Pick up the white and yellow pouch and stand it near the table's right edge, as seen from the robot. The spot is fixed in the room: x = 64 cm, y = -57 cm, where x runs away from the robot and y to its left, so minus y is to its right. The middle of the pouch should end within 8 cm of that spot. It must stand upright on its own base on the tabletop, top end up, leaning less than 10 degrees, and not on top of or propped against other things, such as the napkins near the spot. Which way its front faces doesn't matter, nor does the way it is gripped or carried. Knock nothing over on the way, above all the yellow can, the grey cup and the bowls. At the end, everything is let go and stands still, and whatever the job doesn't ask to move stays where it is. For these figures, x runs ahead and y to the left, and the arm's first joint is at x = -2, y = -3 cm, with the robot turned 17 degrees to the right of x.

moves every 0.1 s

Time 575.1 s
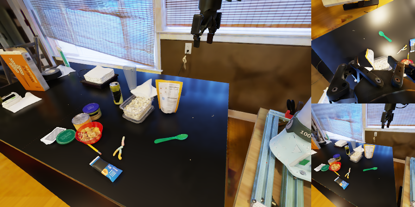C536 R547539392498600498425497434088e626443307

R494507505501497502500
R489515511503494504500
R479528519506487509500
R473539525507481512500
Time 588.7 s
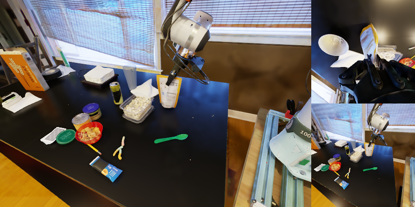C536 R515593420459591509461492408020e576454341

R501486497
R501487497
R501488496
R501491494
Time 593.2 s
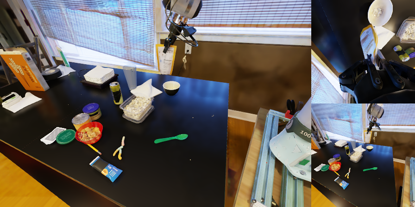C536 R514567480461591514453493412020e572470363

R478519577498503502490
R478533565498502502490
R479545554
R480552536
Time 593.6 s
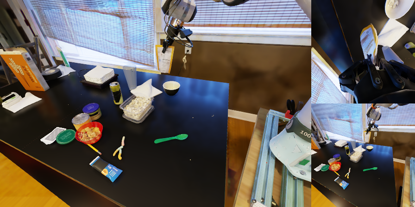C536 R513575498462591514451493413020e571487377

R480553523
R481547512
R482538507500501503490
R484528505500501504490
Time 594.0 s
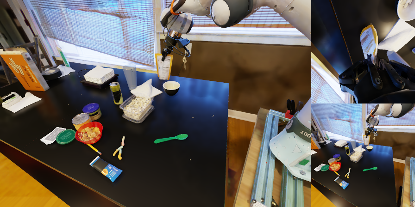C536 R512590502463592512452492413020e570500383

R486522504501501504490
R487515504501501504490
R488510504501501504490
R488506503501501504490
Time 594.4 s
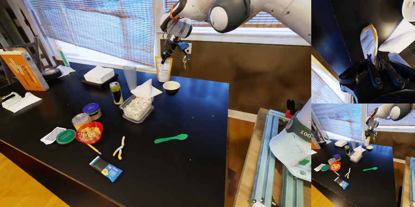C536 R511594502462592512452491413020e570503384

R489503502501501504490
R489503501501501503490
R489503501501501503490
R489503501501501503490
R489503501501501503490
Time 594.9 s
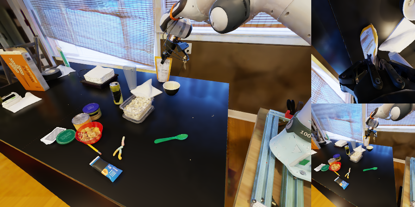C536 R511594502462592512452491413020e570504384

R491503501
R494502500
R497502500
R499502500
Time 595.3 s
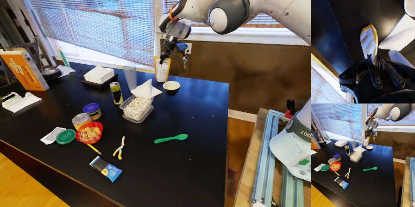C536 R508594503460591513451491413020e570504384

hold
R501502499
R501502499
R501502499500500500534
R501502499500500500534
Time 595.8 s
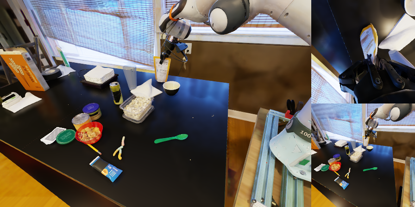C536 R508595503459590513451491413025e570505384

R501502499500500500534
R501500500500500500524
R501497500500500500515
R500495500500499500505
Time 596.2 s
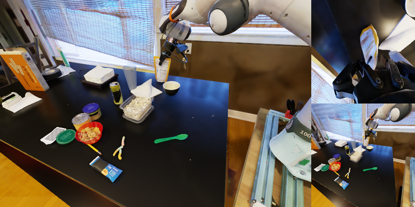C536 R508596503460591513451491413054e570505384

R500495500
R500495500
R501496499
R501498499
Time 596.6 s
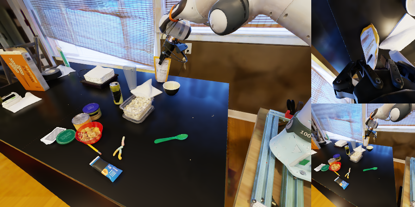C536 R508595503459590514451491413053e570505384

R501499498
R501499497
R501499497
R504492496499500500535
R508484495499500500535
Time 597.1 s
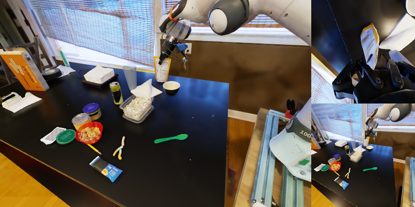C536 R508595503459590514451491413056e570505384

R514470493499500499532
R521460490499500499522
R526453487499500499513
R531450484
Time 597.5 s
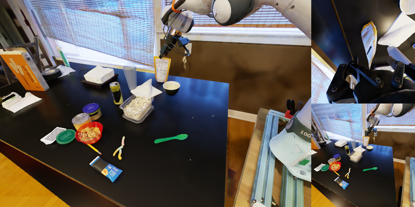C536 R510585504458589515451491413088e572499383

R530457483498500497500
R527466483498500497500
R520481485498500497500
R514494487499500497500
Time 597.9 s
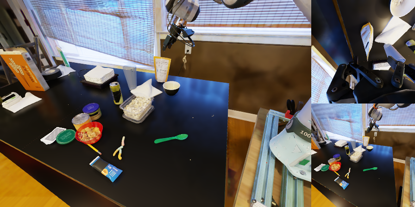C536 R516571502457589514452490413088e575488380

R510503490499501496500
R508506492499501496500
R507506493500501496500
R507504495500501497500
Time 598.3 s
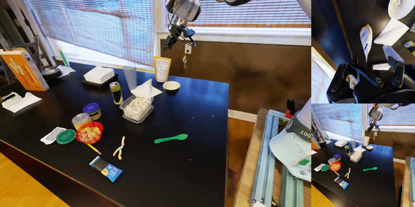C536 R517572500458590512452490413088e575486379

R506502497
R504499499
R503498501
R501499502
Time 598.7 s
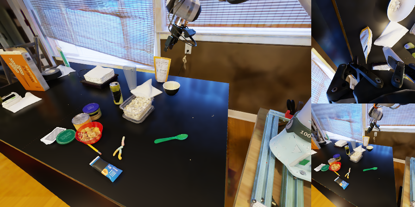C536 R519572499459590513452491413088e574485378

hold
R499501502
R499501501
hold
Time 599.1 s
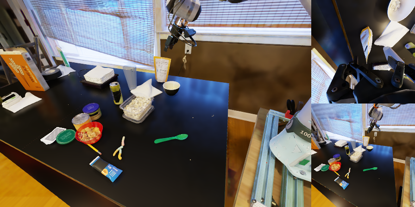C536 R519572499460590513451491413088e574484378

hold
hold
hold
hold
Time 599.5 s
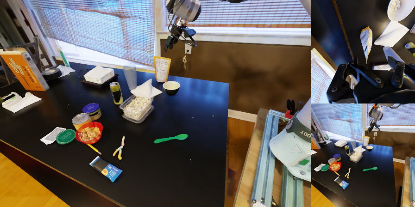C536 R519572499460590513451491413088e574484378

hold
hold
hold
hold
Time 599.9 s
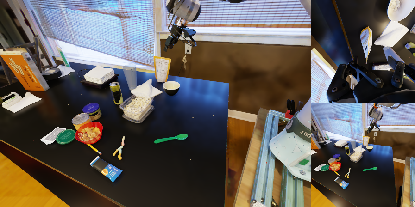C536 R519572499460590513451491413088e574484378

hold
hold
hold
hold
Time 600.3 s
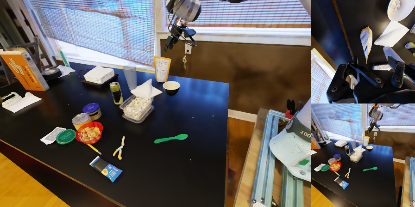C536 R519572499460590513451491413088e574484378

done
